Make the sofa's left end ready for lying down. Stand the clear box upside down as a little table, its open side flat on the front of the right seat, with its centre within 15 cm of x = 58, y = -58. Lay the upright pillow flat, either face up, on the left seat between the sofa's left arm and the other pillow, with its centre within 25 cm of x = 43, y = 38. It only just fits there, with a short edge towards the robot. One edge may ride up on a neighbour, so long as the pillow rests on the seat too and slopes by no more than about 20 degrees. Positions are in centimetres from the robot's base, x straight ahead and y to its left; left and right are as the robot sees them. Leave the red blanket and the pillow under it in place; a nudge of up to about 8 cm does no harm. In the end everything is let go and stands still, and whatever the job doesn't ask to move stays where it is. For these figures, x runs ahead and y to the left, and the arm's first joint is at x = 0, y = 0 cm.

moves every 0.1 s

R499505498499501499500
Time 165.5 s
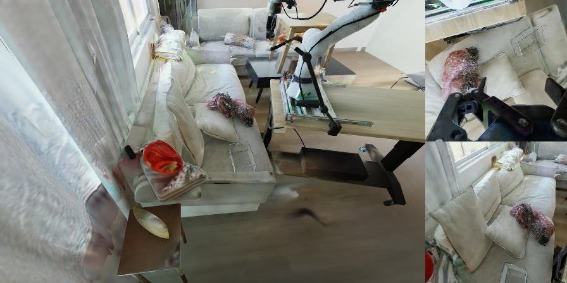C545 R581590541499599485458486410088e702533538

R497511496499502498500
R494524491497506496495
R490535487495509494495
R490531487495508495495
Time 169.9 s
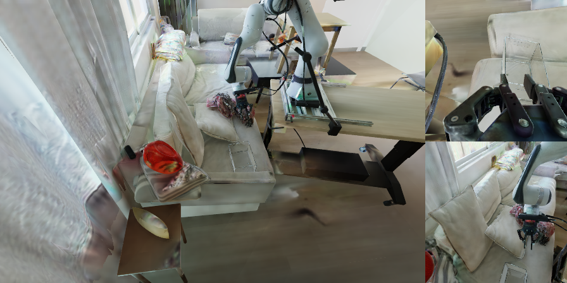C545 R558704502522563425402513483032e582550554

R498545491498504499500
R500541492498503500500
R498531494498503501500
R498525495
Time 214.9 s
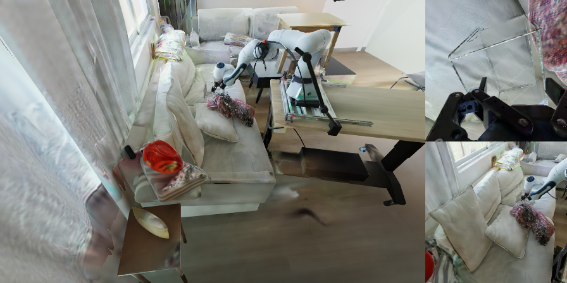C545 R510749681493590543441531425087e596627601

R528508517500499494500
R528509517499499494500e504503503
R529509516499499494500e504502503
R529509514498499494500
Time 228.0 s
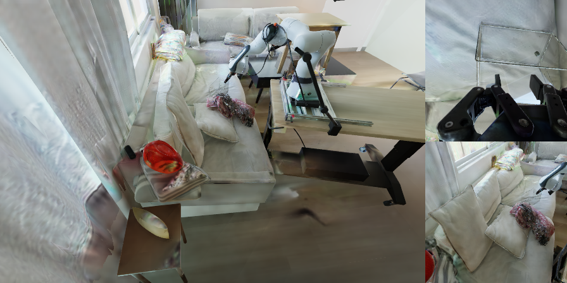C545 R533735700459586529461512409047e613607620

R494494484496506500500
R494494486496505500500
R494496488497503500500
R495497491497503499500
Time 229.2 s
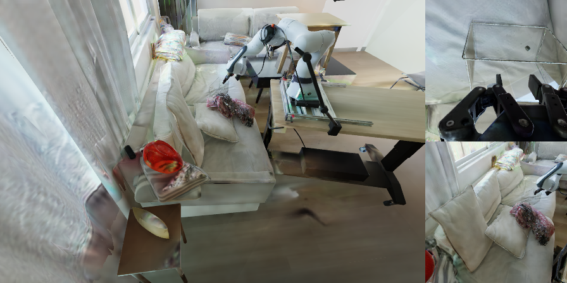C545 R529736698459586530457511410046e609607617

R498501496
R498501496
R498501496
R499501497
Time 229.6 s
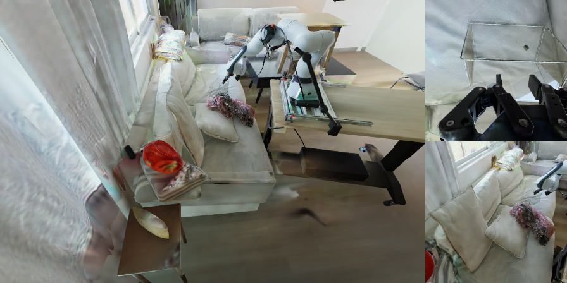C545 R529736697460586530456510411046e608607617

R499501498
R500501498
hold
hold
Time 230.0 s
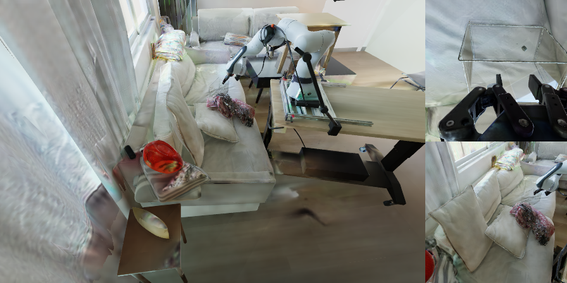C545 R529737696460587529455509411046e608607617

hold
hold
R499501501
R498503501
R495507502501500501500
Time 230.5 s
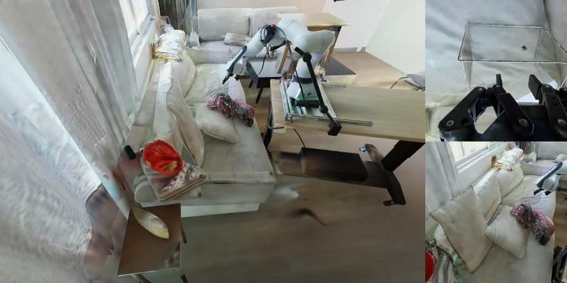C545 R529737697460587529456509411046e608608617

R492510503
R492513503
R493514503
R496513503
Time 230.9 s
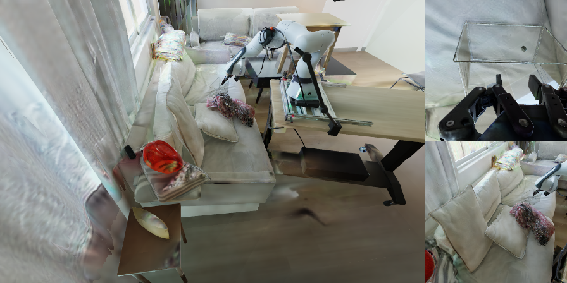C545 R527739697459587529456509411046e607611615

R498511502
R500510501
R501509499
R502508498
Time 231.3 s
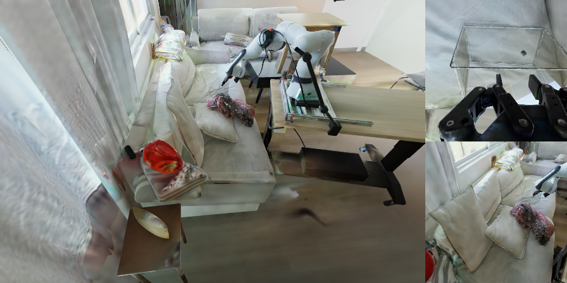C545 R527742696459587529456509411046e607614615

R502508497
R501506497
R502507497
R502507497
R502507497
R502507497
R502507497
R502507497
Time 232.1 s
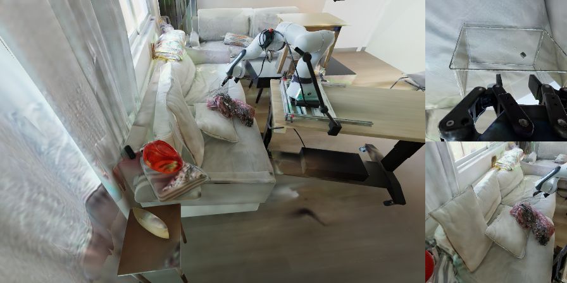C545 R527742696459587529456509411046e607614615

R502507497
R502507497
R502507497
R503508495502501501500
R504509494
R506512491
R508514488
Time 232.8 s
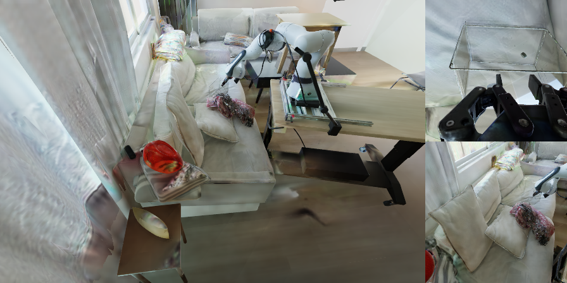C545 R527742696459586531456511411046e607615614

R511515486
R513516485500500500500
R516515484
R519514483500499500500
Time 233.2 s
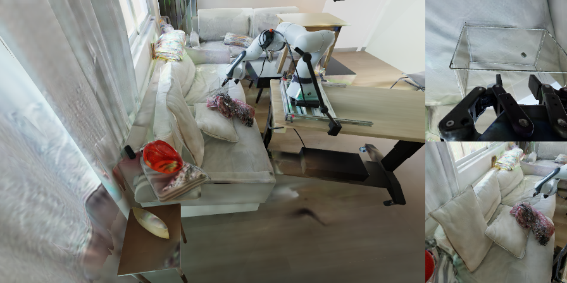C545 R527742695459585533455512412046e608615615

R522514482
R523514482499499500500
R522513483
R523514483
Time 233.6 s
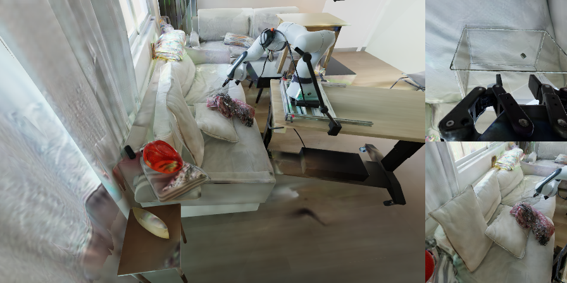C545 R529743694457583535454513412046e610615616

R524514483498499499500
R524514483
R523514483498498499500
R523513483
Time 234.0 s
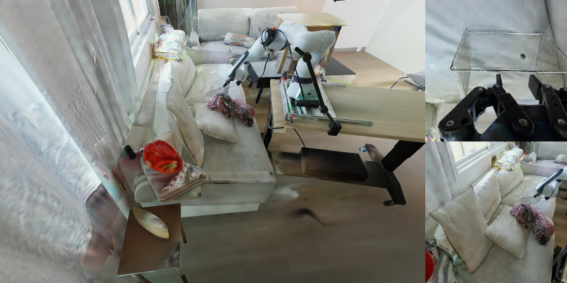C545 R531743693457583535453513413046e612614617

R520513485
R518513486
R516513487
R514512487
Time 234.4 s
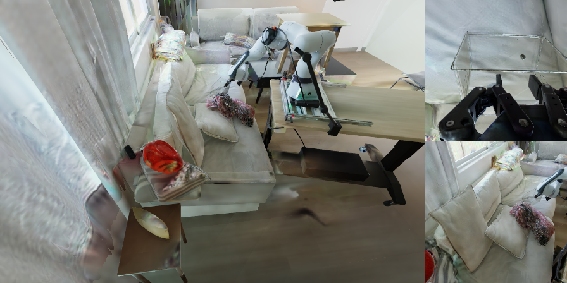C545 R533743692457583535453512412046e613613618

R513512487
R513512488
R513512488
R513512488
R515512487499498500500
R517512487
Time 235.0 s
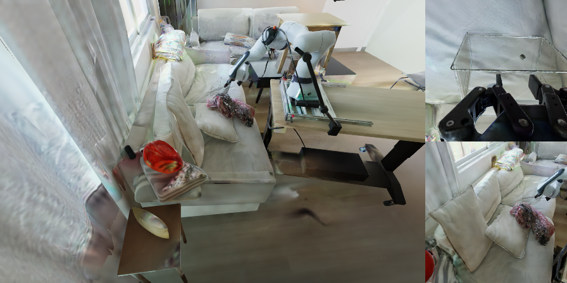C545 R533743692456583535453512412046e613613618

R520513486499499501500
R520513486500499501500
R518512487
R516512488500499501500
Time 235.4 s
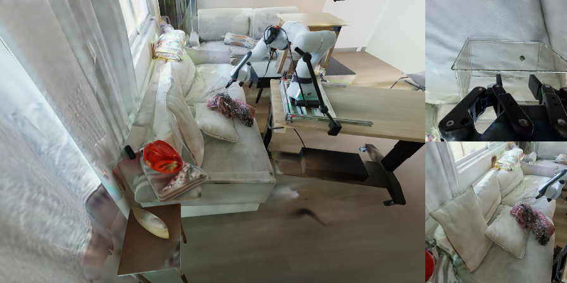C545 R537744691456582535454512412046e617613620

R515511488
R515511489500499502500
R514511490
R513510491501499502500
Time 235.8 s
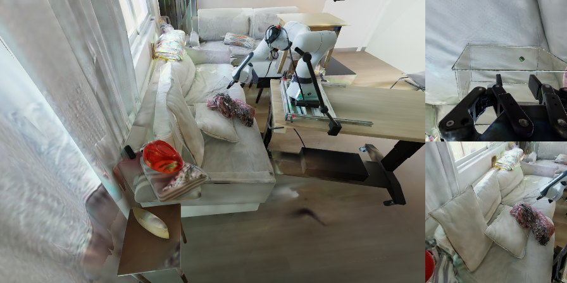C545 R540745689455582535453512412046e620614621

R509509492
R506507494
R502505494
R501504495
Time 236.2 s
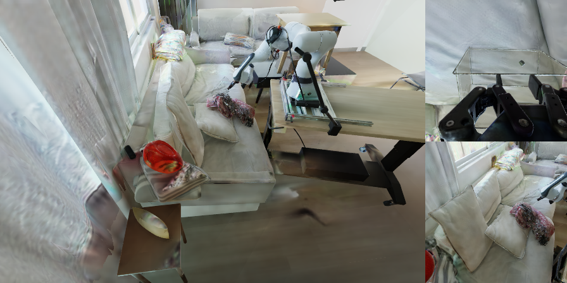C545 R542746688454582536453512412046e623615622

R501504495
R501504495
R501504495
R501504495
R503505494
R505506493501500500500
R508507492
R511509491501501499500
R514510490
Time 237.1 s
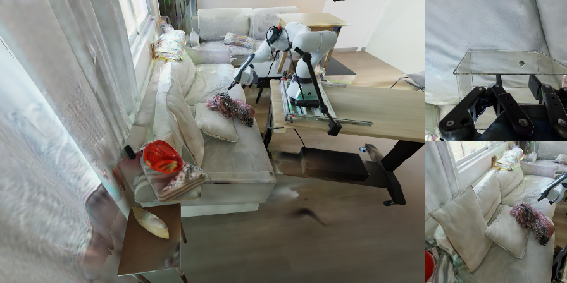C545 R543747688454581536453512413046e623615622

R515511490
R516512490500500499500
R516512491500500498500
R515511492
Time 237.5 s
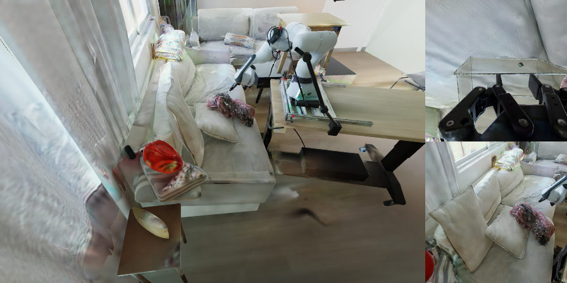C545 R547750686456582536451512414046e625616622

R513510493
R509506495501499499500
R507502497
R506499499501499500500
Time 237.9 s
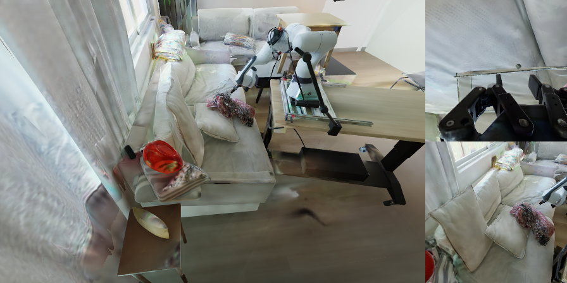C545 R551754683457583535451511414046e626618622

R505497500
R505497501
R505497500e501496501
R503495500e500496501
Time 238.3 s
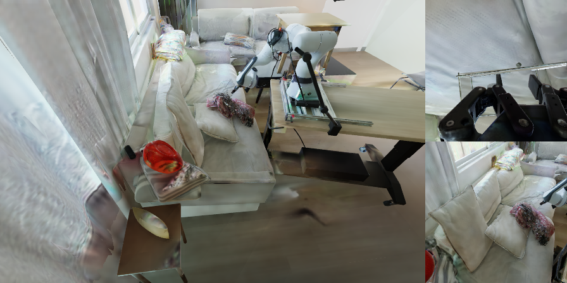C545 R552755683457583535452511413046e627618622

R502495500
R499493501
R495490501
R494490502
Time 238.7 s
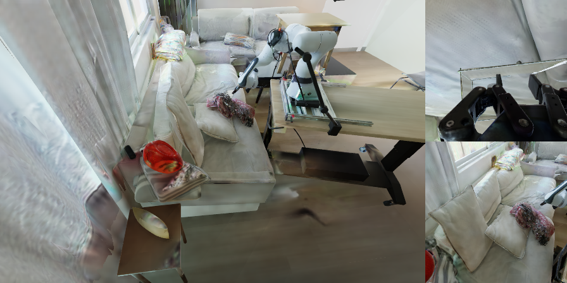C545 R554756683457584534452511413046e627619622

R495490502
R496491502
R498492502
R500494501
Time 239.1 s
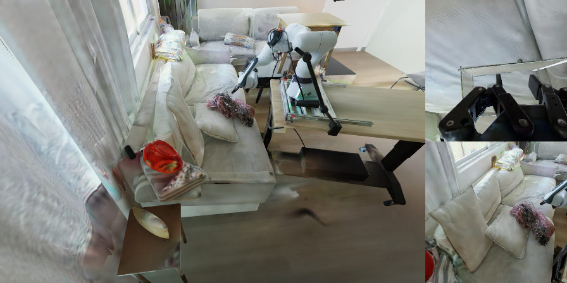C545 R552754683456582536452512413046e626618622

R501496500
R503498499
R503500498
R502501498
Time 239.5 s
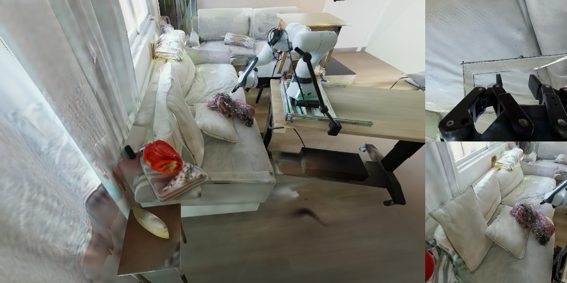C545 R552753683456583536452512413046e626617623

R501501498
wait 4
R501501500
R503503500500500499500
R507506499501500498500
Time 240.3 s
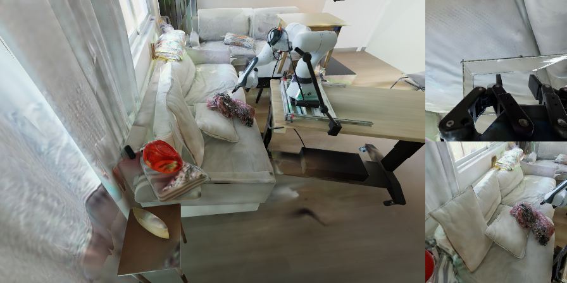C545 R553754683457583536452512413046e626617623

R512509498501499497500
R515512497500499496500
R516513496500499495500
R516514495499500494500
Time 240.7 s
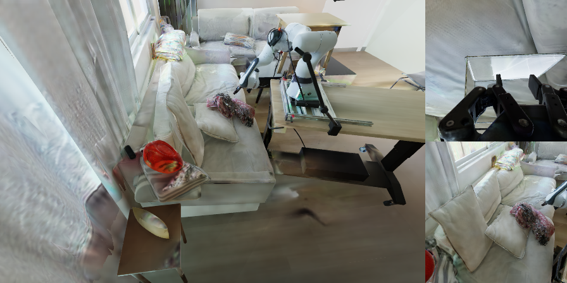C545 R558757682459584535453514413046e627617623

R515514494498500493500
R514514494497501492500
R513513494496501492500
R512508493494503493500
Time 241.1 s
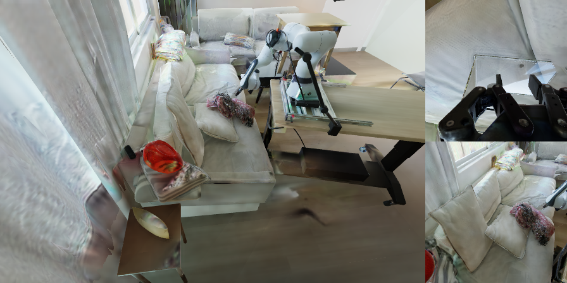C545 R563760681465587535453516413046e624617622

R512504492493505493500
R512492491492511495500
R512482489492516497500
R510471487491520499500
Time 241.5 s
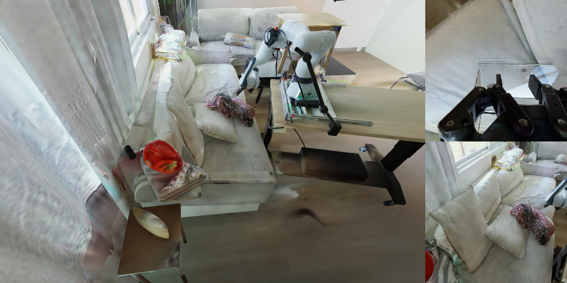C545 R566758680472590534443513419046e619611621

R509464485491523501500
R509462485492524501500
R508464484492525501500
R504472483492525501500
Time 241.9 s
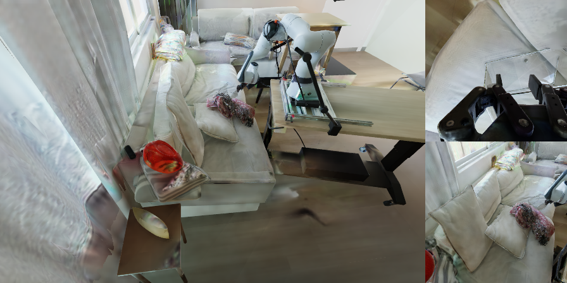C545 R568748679478591534425507435046e614599621

R500479484492526502500
R496486484492526502500
R494491485491526502500e466481479
R492494485491525502500
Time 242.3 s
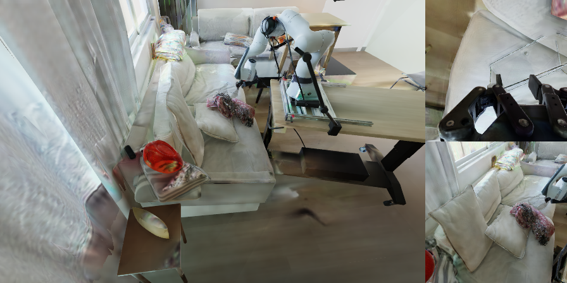C545 R568742678485593534410502457046e606592617

R491494486491526502500
R490494486491526503500
R489494486490526503500
R487495487490525504500
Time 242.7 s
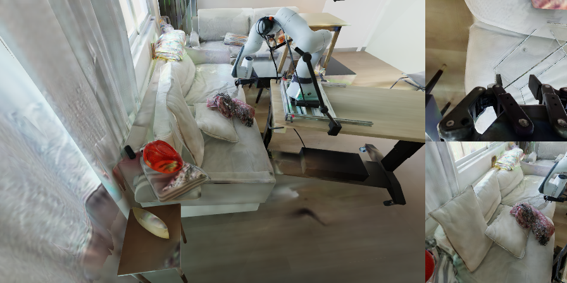C545 R567738676492594532401498484046e596588608

R486496488491525504500
R485498488491525504495
R485500487491525504495
R485501487491525504500
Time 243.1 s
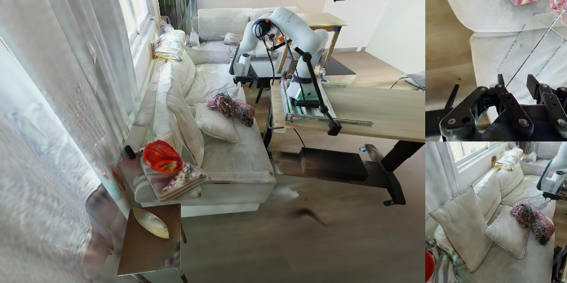C545 R565734675497596528401494511041e587584598

R485501486491525504500
R486502486491524504500
R487503486491523504500
R488506486492518503500
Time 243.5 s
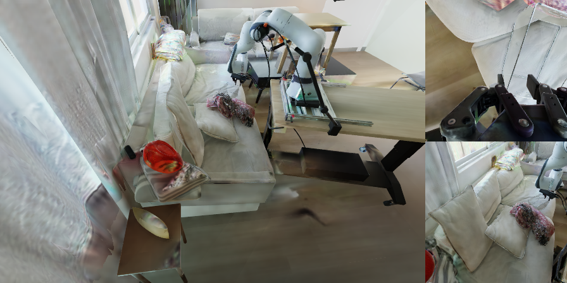C545 R562731674500597523407491536041e581584590

R490508486493513502500
R492511487494507502500
R493514488494503501500
R495515488495500501500
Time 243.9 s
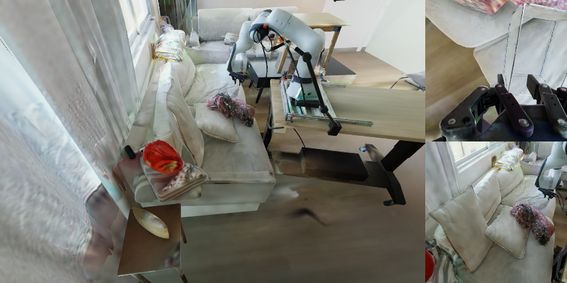C545 R561730674501598522411491545041e579583587

R495515488495499501500
R494515488495499501500
R494514490496498501500
R494512494
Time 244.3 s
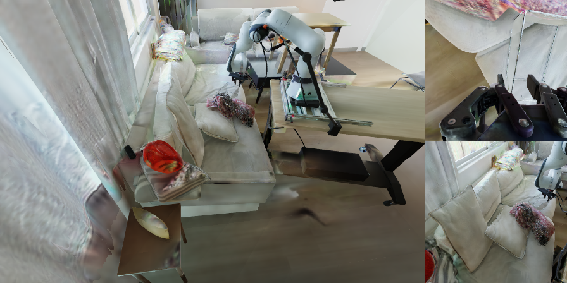C545 R561732672501598518412492546041e579584587

R496509497
R498506499
R499502501
hold
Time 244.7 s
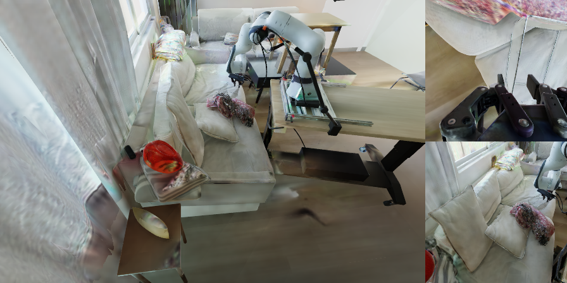C545 R560734671500598517411493545041e579586587

R500498502
R501498501
R501498501
hold
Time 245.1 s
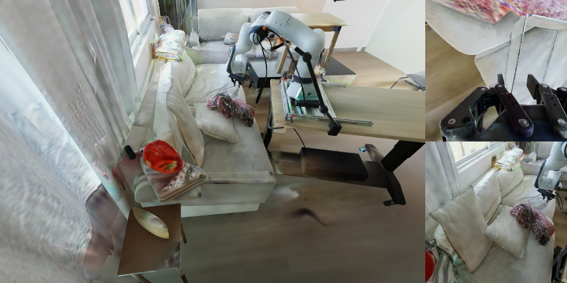C545 R560734671500598517411492545041e579586587

hold
hold
R500499499
R500498499
hold
R500498499
R500498499
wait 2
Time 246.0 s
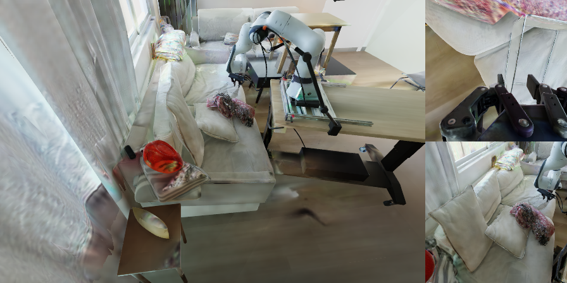C545 R559734671500599517411492545041e579586588

hold
R502499499
R502499499
R502503501
R501507503500501501500
R501517509499502503500
R501526514498503505500
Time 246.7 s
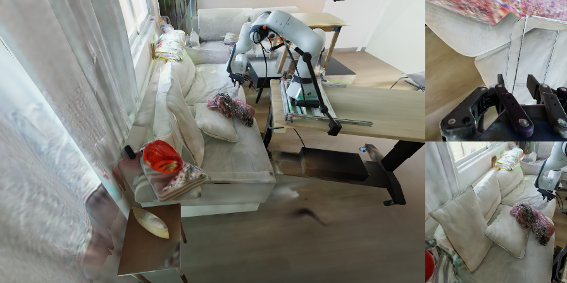C545 R560735671499599516412491546041e580586589

R499535520498504507493
R498541525498505507493
R497544523499504506494
R495545519499502504500
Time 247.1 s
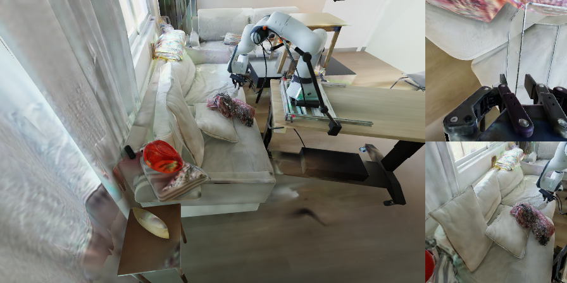C545 R561741675494599513414488550034e584591596

R494537512
R492534508
R492532506
R492529505
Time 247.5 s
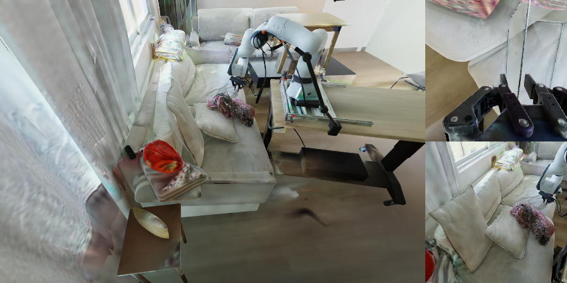C545 R560749678492599514414486550033e586599599

R494528504
R495526504
R496524504
R496523503
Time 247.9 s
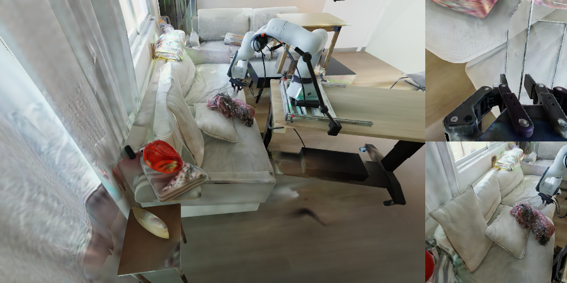C545 R559752679491599514414486549033e587603599

R497521503
R498521502
R498521502
R498519501
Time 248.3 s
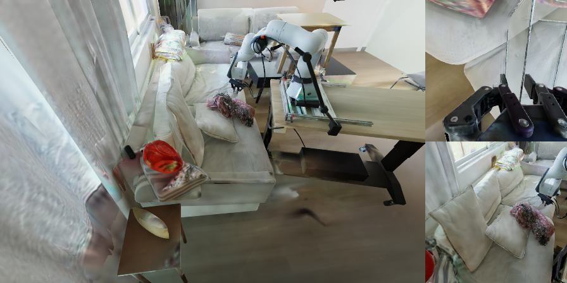C545 R559755679491599514414485549033e587606599

R499516501
R499514501499501499467e504515501
R500513501499501499467
R500512500499501499471
